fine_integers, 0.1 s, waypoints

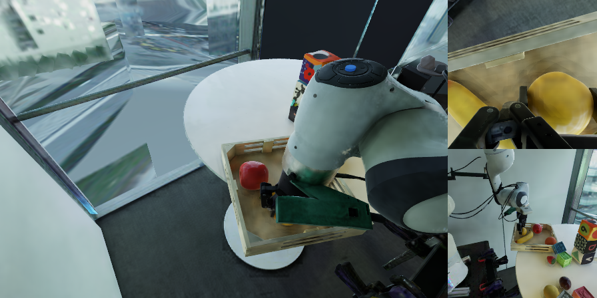R 442 194 41, 0 0 -100, 63 78 0, 58. Camera 322 446 498, 58 -39 -72, -55 -83 0
44236,19439,4068,10519,29598,-20,5824

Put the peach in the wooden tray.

44238,19601,3556,10480,29664,35,7362
